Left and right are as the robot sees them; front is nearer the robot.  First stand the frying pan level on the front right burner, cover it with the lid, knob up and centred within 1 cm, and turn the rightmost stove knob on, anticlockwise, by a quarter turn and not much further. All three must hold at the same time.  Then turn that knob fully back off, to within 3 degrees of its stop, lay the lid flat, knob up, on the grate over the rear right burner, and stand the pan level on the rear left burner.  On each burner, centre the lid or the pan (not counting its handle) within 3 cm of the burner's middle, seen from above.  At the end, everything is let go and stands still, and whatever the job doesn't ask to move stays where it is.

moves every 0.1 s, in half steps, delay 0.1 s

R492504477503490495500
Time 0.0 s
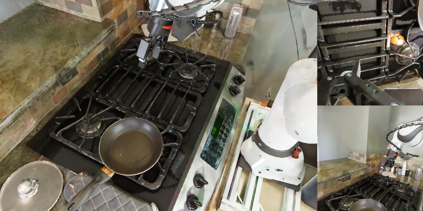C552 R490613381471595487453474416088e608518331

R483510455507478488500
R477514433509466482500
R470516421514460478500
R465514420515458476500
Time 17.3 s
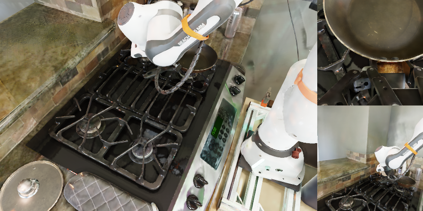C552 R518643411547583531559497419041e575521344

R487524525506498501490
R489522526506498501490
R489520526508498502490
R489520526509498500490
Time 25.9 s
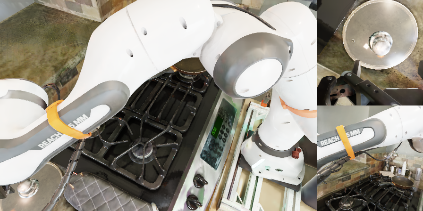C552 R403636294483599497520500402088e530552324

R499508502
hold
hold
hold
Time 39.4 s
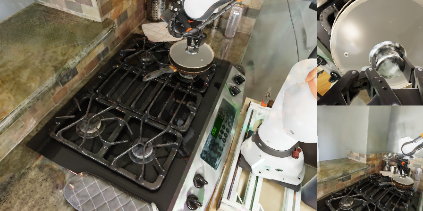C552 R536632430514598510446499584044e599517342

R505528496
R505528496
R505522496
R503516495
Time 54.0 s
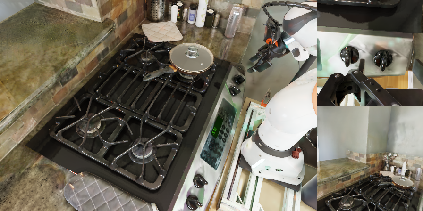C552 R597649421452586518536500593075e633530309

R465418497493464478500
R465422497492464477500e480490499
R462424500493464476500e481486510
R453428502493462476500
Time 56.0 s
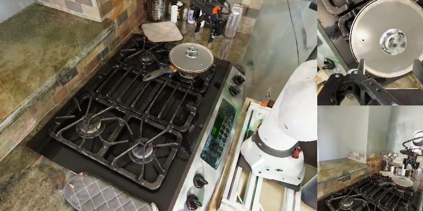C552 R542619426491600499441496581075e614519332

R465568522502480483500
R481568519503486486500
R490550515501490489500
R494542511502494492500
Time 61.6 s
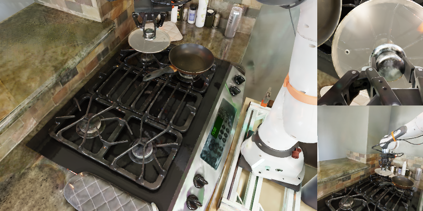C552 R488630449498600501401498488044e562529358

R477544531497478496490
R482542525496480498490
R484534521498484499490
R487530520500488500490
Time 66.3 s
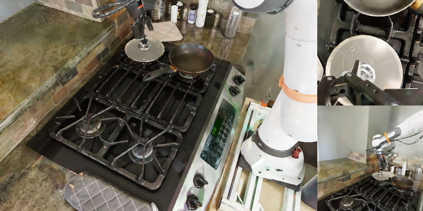C552 R490628438532595500475508404088e555533360

R553508422497446480500
R552510423497446480500
R551510425499446481500
R549512429498444483500
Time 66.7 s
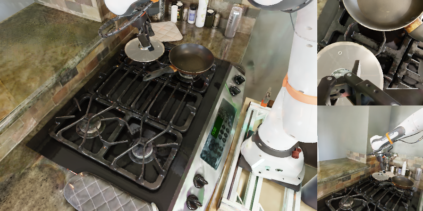C552 R495628429541591508502508400088e559529355

R548512431498444483500
R548512431498444483500
R542510447499460488500
R540510451500462491500
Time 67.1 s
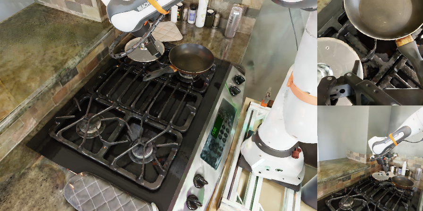C552 R499629420546587518528505404088e563526350

R537510456500464491500
R536510458500464491500
R530508464499472493500
R527508467498476495500
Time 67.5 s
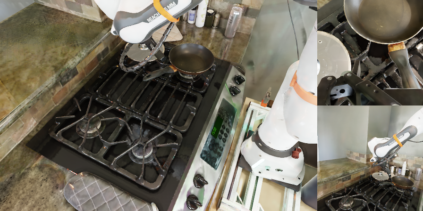C552 R502630415547584525543503410088e567524347

R525508470500478496500
R524508472500478496500
R524508472500478496500
R525508470500478496500
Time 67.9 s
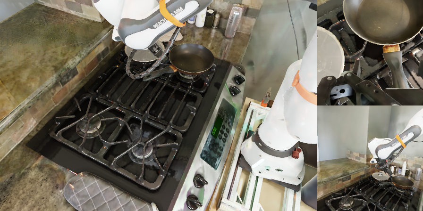C552 R504630412548583529551501414088e569522345

R524508472500478496500
R522508475499484497500
R519506481501488498500
R516506486500492500500
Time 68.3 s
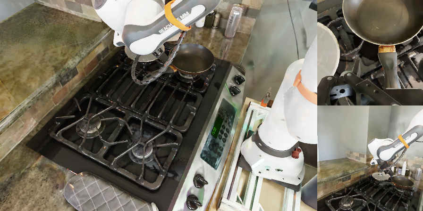C552 R505630410547582532557500418088e571522344

R515506490500492500500
R512506490500494500500
R512508490500494500500
R512506490
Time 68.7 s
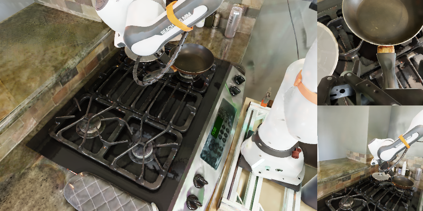C552 R506630410547582533558500418088e572521343

R508504493
R505500496
hold
hold
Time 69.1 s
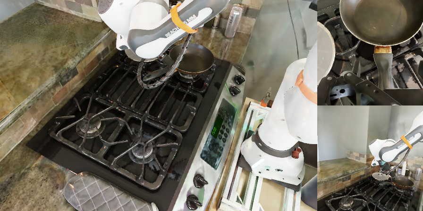C552 R507631408546582534560500420088e574521343

hold
hold
hold
hold
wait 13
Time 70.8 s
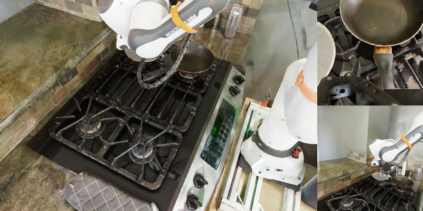C552 R507631408546582534559500420088e574521343

hold
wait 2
R511516506500500500493
R521532511500498500493
R531550519500498500494
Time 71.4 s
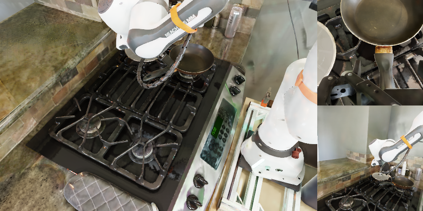C552 R507632409546582534559500420084e573521343

R539564521
R533550515
R534546513
R529540513
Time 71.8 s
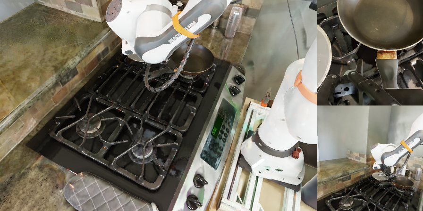C552 R510639412547582534560499420081e572521344

R529538513
R524530510
R523528508
R521524507
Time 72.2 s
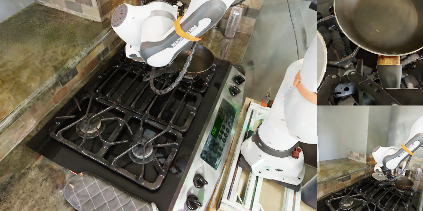C552 R513644414547582534561498421081e571522345

R520524506
R520522506
R520522506
R520522506
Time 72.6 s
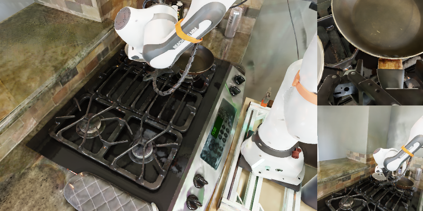C552 R515646415547582534561498421081e570522346

R520522506
R516516504
R512512502
R511508501
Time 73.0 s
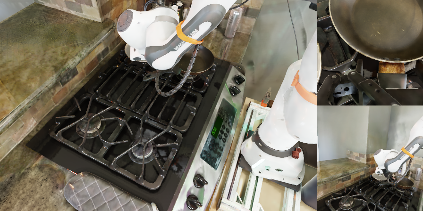C552 R516649416547582534561498421081e570523346

R510506498
R510506498
R510506498
R510504498
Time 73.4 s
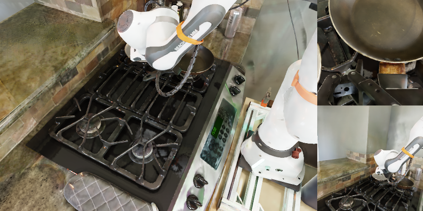C552 R516649416546582534561499421081e570523347

R508502498
R504498497
R500496496
R498494495
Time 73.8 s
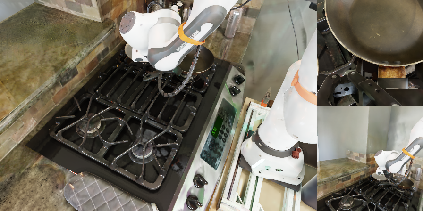C552 R517650416546582534560500420081e570523347

R500494496
R501494498
R503496499
hold
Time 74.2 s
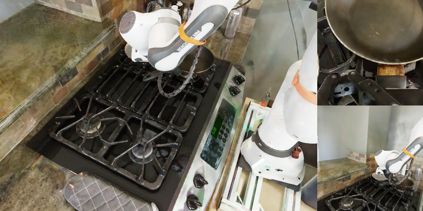C552 R517650416546582534560500420081e570522347

hold
hold
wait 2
R500500500500498500460
R500500500500498500460
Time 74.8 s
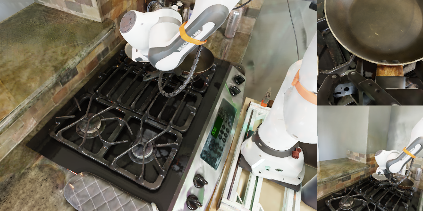C552 R517649416546582534560500420079e571522346

R500500500500498500460
R500500500500498500460
R499500502500500500460
R499498502500500500460
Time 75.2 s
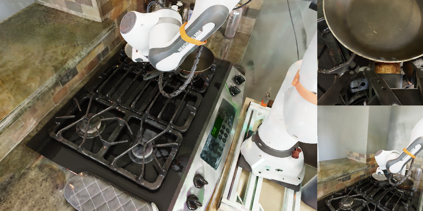C552 R517649416546582535561500420045e571522346

R499500502500500500460
R499500502500500500460
R499500502500500500460
hold
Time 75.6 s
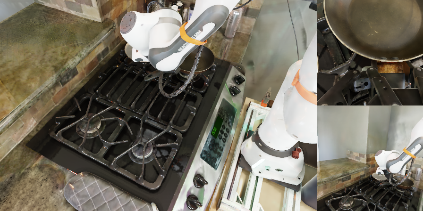C552 R517649416546582535561500420041e571522346

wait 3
R499484502
R499470502
R499448502
R500426500
R503412499
R504404497
R502426492
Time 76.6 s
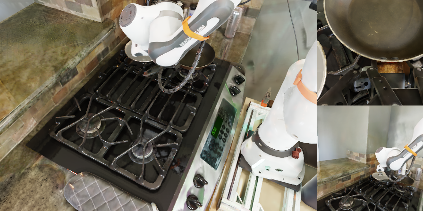C552 R517643417545582536561502421041e574521345

R501450489
R500472487496500495490
R499484486496500495490
R499488486496502495490
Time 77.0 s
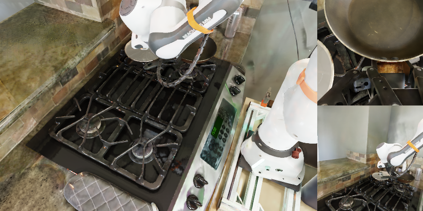C552 R517636418544582537561503421041e578520343

R499488486496502495490
R497488489
R494490494
R496492498
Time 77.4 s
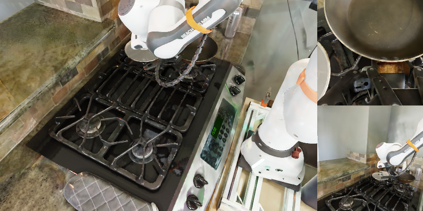C552 R517635416546582535561501420041e578520343

hold
hold
hold
hold
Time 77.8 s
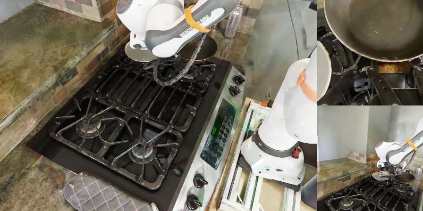C552 R517634416546582535561500421041e578520343

R484502483500494500490
R467502464500486500490
R449502446500480500490
R438502433500476500490
R437502430500474500490
R438502433500474500490
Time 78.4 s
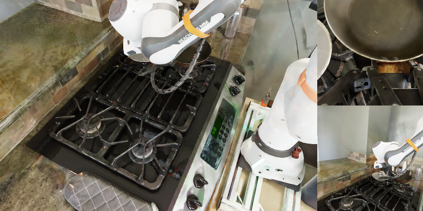C552 R510634408542582539568500427041e577520341

R439500436500474500490
R438500438500474500490
R437500439500474500490
R434502440500474500490
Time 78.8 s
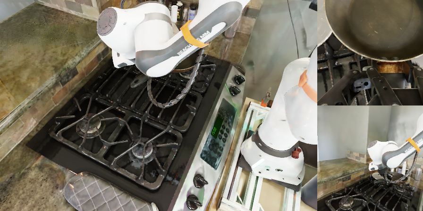C552 R501634397537582544577499436041e576520339

R432504441502474501490
R431506443502474501490
R429508442502474501490
R426508443502474501490
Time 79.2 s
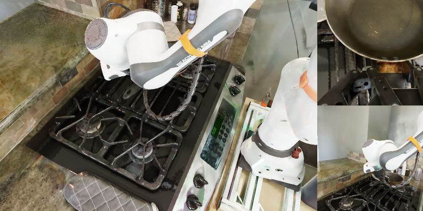C552 R492633386531582548585499447041e575520337

R425508444502474501490
R423508445502472501490
R423508445502472501490
R422508447504472502490
